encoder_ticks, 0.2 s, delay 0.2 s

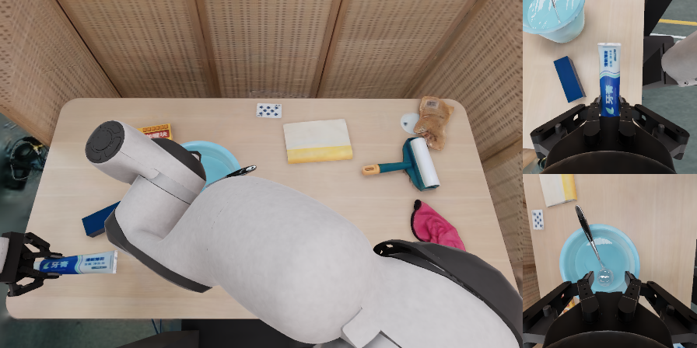R joints 8 11 34 -124 -22 130 106, 438 91 177, 12 -14 -98, -99 8 -13, 62. L joints 2 -24 40 -162 -2 132 82, 270 401 142, 2 -35 -94, -100 -4 -1, 29. Camera 177 -84 899, 38 -2 -93, -4 -100 0
2137,2178,2436,641,1796,3533,3255,62,2070,1780,2508,204,2028,3545,2986,29

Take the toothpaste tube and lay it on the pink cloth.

2110,1948,2465,442,2156,3669,3072,68,2004,1750,2427,199,2001,3525,2927,0
